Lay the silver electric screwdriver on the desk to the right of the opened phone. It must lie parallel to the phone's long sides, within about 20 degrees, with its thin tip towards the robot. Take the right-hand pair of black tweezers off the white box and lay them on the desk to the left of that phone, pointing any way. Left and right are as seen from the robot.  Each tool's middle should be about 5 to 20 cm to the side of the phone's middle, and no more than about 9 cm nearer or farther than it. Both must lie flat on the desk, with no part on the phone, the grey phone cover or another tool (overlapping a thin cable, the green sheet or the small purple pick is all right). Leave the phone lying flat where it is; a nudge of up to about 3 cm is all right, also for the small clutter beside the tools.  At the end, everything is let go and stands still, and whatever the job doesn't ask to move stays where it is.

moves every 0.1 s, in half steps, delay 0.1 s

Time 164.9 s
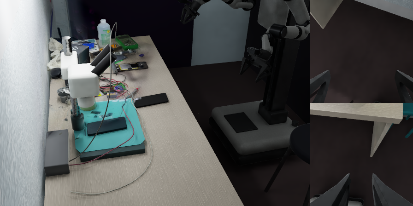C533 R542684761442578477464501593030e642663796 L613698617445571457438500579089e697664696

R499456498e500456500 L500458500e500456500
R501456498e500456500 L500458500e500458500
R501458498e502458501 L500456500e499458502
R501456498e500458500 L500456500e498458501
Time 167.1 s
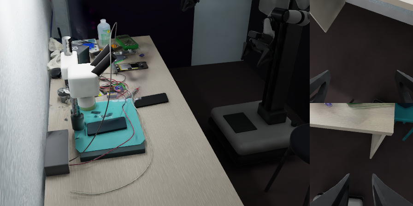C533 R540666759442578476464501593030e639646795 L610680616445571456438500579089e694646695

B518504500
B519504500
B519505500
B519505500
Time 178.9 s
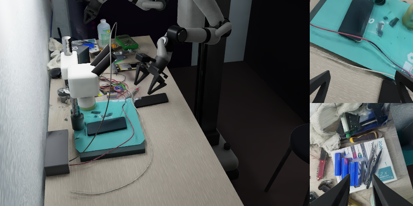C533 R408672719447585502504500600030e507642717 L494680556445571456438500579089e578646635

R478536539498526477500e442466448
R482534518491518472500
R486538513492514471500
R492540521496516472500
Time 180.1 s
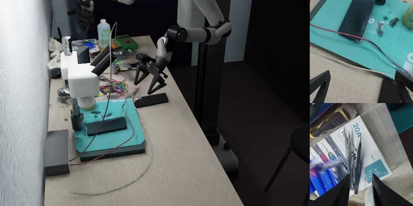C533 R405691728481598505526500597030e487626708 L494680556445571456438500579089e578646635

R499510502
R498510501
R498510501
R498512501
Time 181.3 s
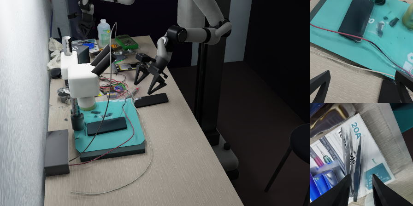C533 R406695729481598505526500597030e486625707 L494680556445571456438500579089e578646635

R498496499
hold
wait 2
R486502506500502506500
R473504513503502511500
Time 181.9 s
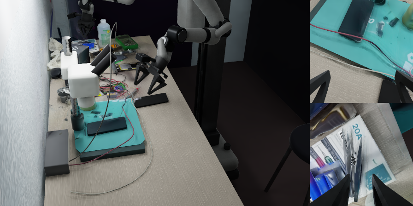C533 R404695729479598505526501596030e486625707 L494680556445571456438500579089e578646635

R476502512503500511500
R478498510504500509500
R480500511504500509500
R483502514504500507500
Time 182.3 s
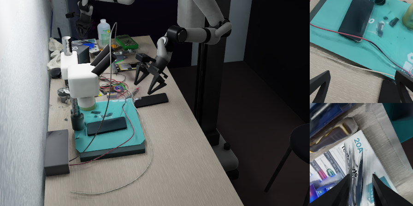C533 R399696730472596506526502596030e485624707 L494680556445571456438500579089e578646635

R486502513505500506500
R492500512
R494502507
R494504507
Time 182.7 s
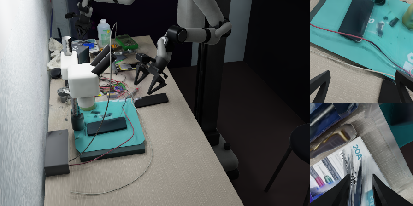C533 R398698730470595507526501597030e485624707 L494680556445571456438500579089e578646635

R498510506
R500504508
R498498508
R498494508
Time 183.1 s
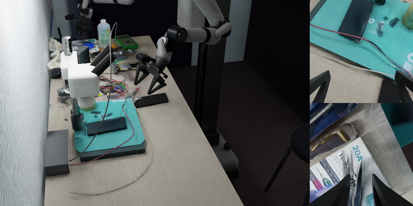C533 R398699730470595507526501597030e484623708 L494680556445571456438500579089e578646635

R498494508
R498496506
R500498506
R498496506
R499496504
hold
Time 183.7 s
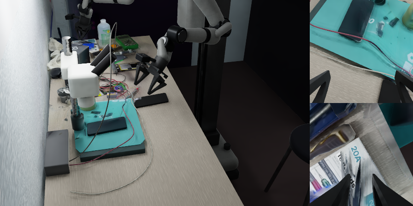C533 R398699731470595507526501597030e484623708 L494680556445571456438500579089e578646635

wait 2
R497502503
R496506507
R496506505
R499506504
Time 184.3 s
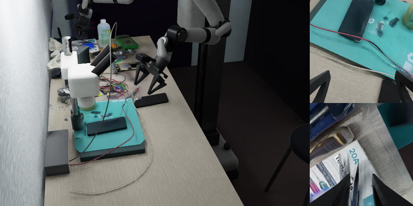C533 R397700732470595508526500597030e484622709 L494680556445571456438500579089e578646635

R500508500
R500508500
R500510500
R500510500
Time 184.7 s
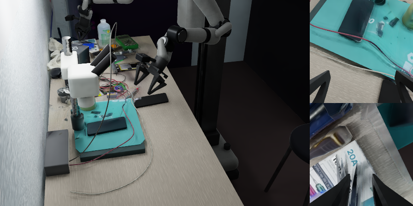C533 R397702732470595508526500597030e483622710 L494680556445571456438500579089e578646635

R499508498
R501508498
R500508500
R500508500
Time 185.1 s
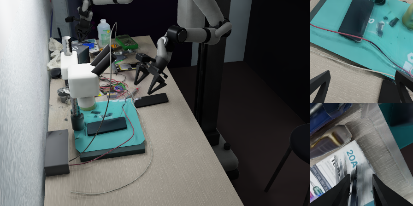C533 R397703732469595508526500597030e482621710 L494680556445571456438500579089e578646635

R502512501
R500500500
R500500500
hold
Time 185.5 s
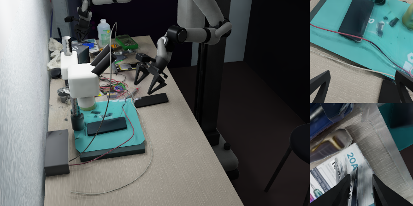C533 R396703733469595508526500597030e481619711 L494680556445571456438500579089e578646635

R504504499
R504504499
R504504499
R514500496
R523498492
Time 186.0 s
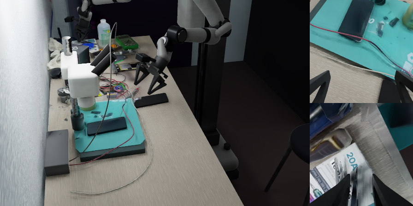C533 R396703733469595508527500596030e482621710 L494680556445571456438500579089e578646635

R529502488
R533512480
R523512484
R509508492
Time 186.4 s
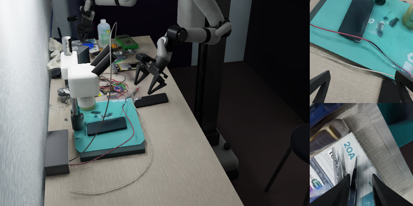C533 R401703732469595508528500596030e487626708 L494680556445571456438500579089e578646635

R500502494502498501469
R499498496502498501469
R500498494500498500483
R502500494500498500493
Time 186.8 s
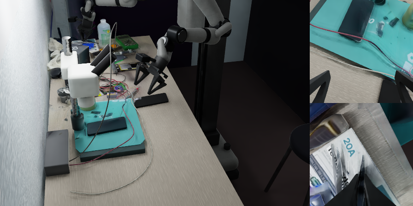C533 R401703732469595509527500596008e487626707 L494680556445571456438500579089e578646635

R502500494500498500493
R501500496500498500493
R501486496
R501472498
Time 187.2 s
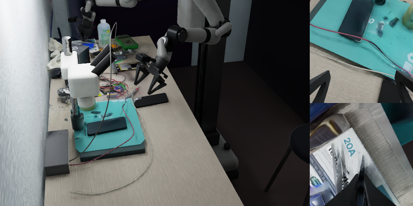C533 R401703732469595509527500596008e488627707 L494680556445571456438500579089e578646635

R499456498
R499448498
R499466498
R500490500
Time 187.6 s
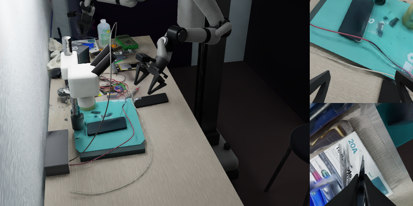C533 R400694732468594509527500596008e489628706 L494680556445571456438500579089e578646635

R504504499
R504502499
hold
hold
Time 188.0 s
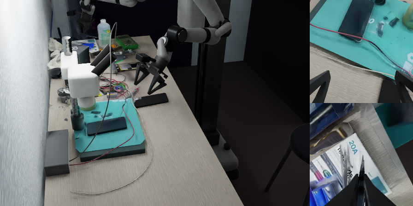C533 R401694732468594509526500596008e489628706 L494680556445571456438500579089e578646635

hold
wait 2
R496496472501486498493
R492492443499470496493
R491490431497462495493
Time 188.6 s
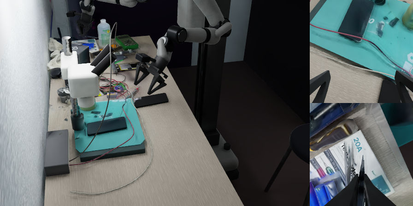C533 R400694724470595504516501599008e490629707 L494680556445571456438500579089e578646635

R493488446501464496493
R505492454503464497493
R514494446501462498493
R530498448498466499493
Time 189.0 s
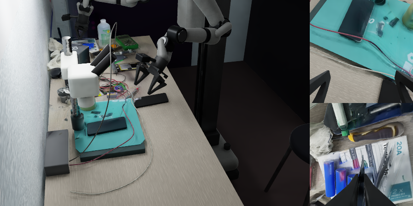C533 R400692710472596496487500599008e491631713 L494680556445571456438500579089e578646635

R541502452498468501493
R537504467499478502493
R542506469499478502493
R549500462498474501493
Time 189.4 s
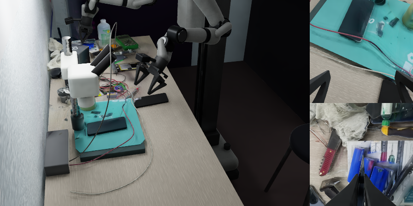C533 R407692701471595490469500595008e497636719 L494680556445571456438500579089e578646635

R549502460498474501493
R550506465498476501493
R552504463499474502493
R549504460498476501493
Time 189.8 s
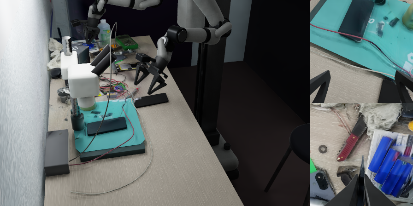C533 R418692692472595484451501587008e503639726 L494680556445571456438500579089e578646635

R549502460498474501493
R552500459497472503493
R547500460497474503493
R547502462498474501493
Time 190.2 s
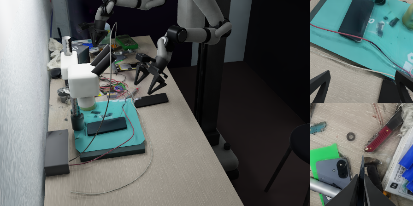C533 R428693684475594478437501577008e508640732 L494680556445571456438500579089e578646635

R550502456497472503493
R546500457497474503493
R549502460498474501493
R550500456497472503493
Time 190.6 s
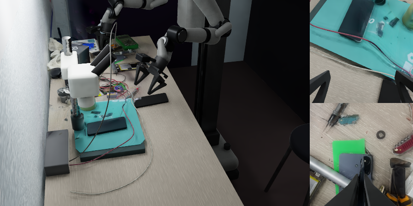C533 R438694676478594473423501564008e510640737 L494680556445571456438500579089e578646635

R546500457497474503493
R545504459499480502493
R547504460502484501493
R550500450499484502493e495494496
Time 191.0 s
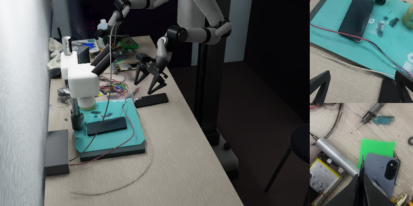C533 R450695666484593468414502551008e511639739 L494680556445571456438500579089e578646635

R526496468499492502493e492494498
R528498467499490502493
R532500461503488503493
R551504448501484502493
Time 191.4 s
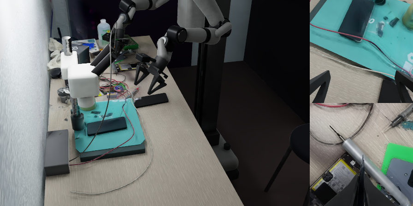C533 R459696658487594467410502544008e511639738 L494680556445571456438500579089e578646635

R527498464499490502493
R521500471501490502493
R534502462503488503493
R549502446501484502493
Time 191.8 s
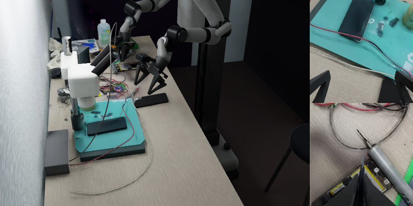C533 R468698651490594467406502535008e511639734 L494680556445571456438500579089e578646635

R529498465499490502493
R522500469501490502493
R530500461501488504493
R549502446501484502493
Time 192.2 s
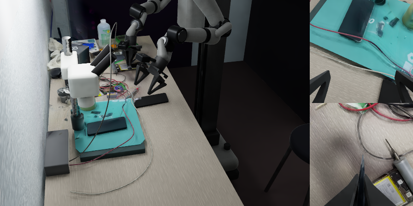C533 R476699643493594468404502527008e511640730 L494680556445571456438500579089e578646635

R528498462499490502493
R522506469501492502493
R520510468501492504493
R530512463499490502493e488494476
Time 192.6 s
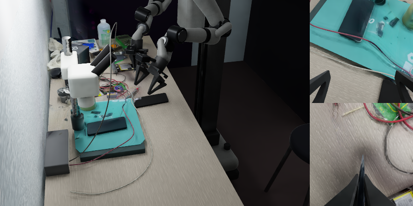C533 R484702637496595469402502520008e511640725 L494680556445571456438500579089e578646635

R516502473498494501493e487494486
R504508485
R503512484
R506514485
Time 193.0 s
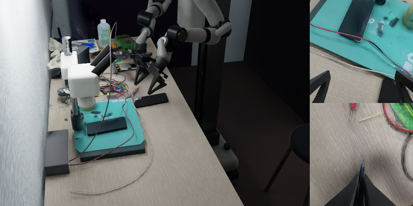C533 R487705633497595468402502517008e511640722 L494680556445571456438500579089e578646635

R508512486
R507508490
R503506490
R503508490
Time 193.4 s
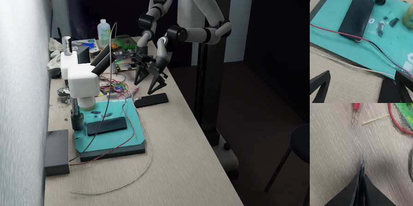C533 R489707631497595468402502517008e512641720 L494680556445571456438500579089e578646635

R505510491
R505510491
R502506492
R500500494
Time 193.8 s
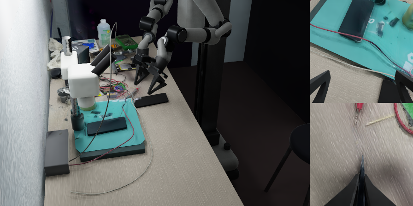C533 R490709631497595468402503517008e513641720 L494680556445571456438500579089e578646635

R497496497
R497496497499500502523
R497498497499500502523
R497496497499500502518
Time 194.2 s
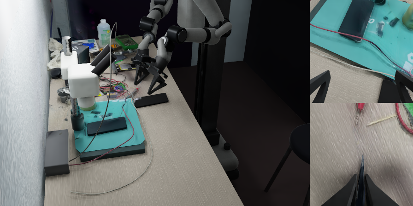C533 R490709630497595468402502517027e513641719 L494680556445571456438500579089e578646635

R497498497
hold
hold
hold
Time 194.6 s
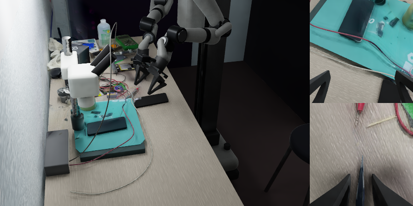C533 R490709630496595468402502517029e512641720 L494680556445571456438500579089e578646635

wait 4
R498466501
R494434505
R475434522502492501500
R455458541506486502500
R447476562512484501500
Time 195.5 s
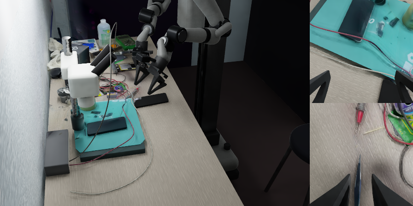C533 R486698632496595468401500512029e507638722 L494680556445571456438500579089e578646635

R447480560513484500508
R448482556511482499508
R441488558510484501505
R460492543508490500500
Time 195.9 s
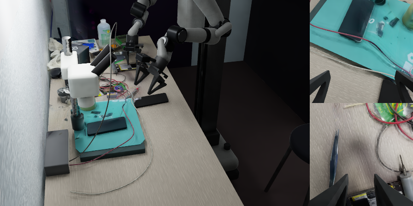C533 R476696643499597475400499501036e494628729 L494680556445571456438500579089e578646635

R461494541506490500500e457448525
R462494545507484498500e452436528
R437494565512484501500
R449494548510490503500
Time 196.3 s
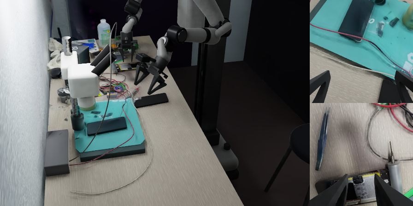C533 R468695651502598479400500491036e486618734 L494680556445571456438500579089e578646635

R457494542508490502500
R460498545507486498500
R445500559510486501500
R446496549509492505500
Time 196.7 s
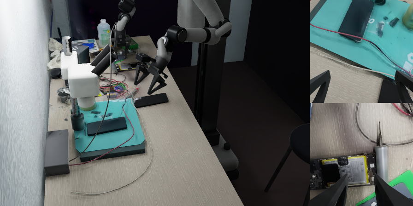C533 R460695660503599484402500481036e482610738 L494680556445571456438500579089e578646635

R461494534506492502500
R477500529505490497500
R472498531506492500500
R470496531506494502500
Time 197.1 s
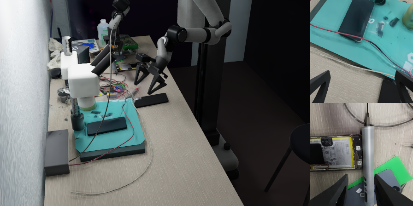C533 R454695665503599488403500476036e480604740 L494680556445571456438500579089e578646635

R479496523504494501500
R486498521
R486498519504498499500
R487498517
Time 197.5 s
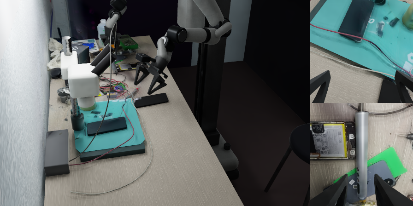C533 R451695668503599489404500472036e479602741 L494680556445571456438500579089e578646635

R485496514504496499500
R488496513
R488496511
R494496507
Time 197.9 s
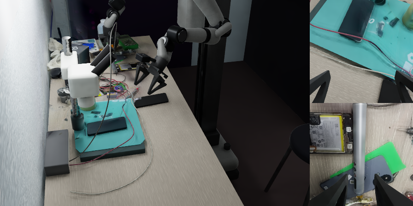C533 R449695670504599491404501470036e478600741 L494680556445571456438500579089e578646635

R496496507
R496496505
R496496505
R497496503
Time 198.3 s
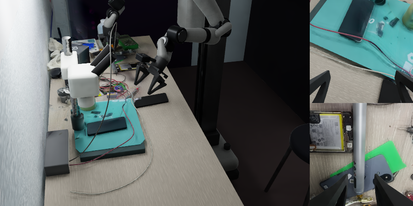C533 R449695670504600491404501470036e478600741 L494680556445571456438500579089e578646635

R497496503
hold
hold
hold
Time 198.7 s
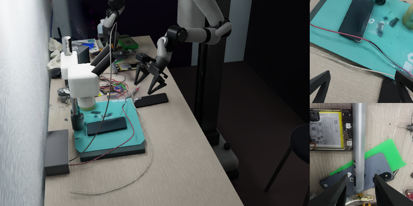C533 R448695671504600492404501471036e479601741 L494680556445571456438500579089e578646635

hold
R504520499500502500500
R506542500499506502500
R509562498
R514564494
R509540492
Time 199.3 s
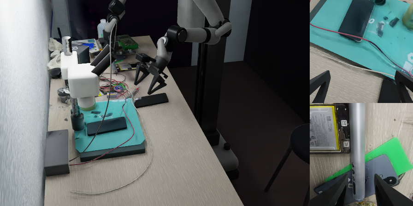C533 R449705672503600493404501473036e480605739 L494680556445571456438500579089e578646635

R503522490
R500518492
R502514492
R506508495
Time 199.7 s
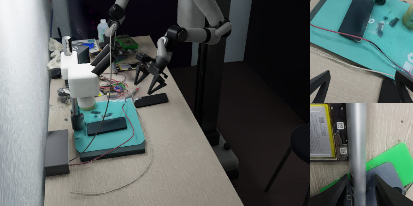C533 R449708672503600492404501473036e480608738 L494680556445571456438500579089e578646635

R502502492498500499463
R502500494498500499463
R501500496498500499478
R503500497500500500480
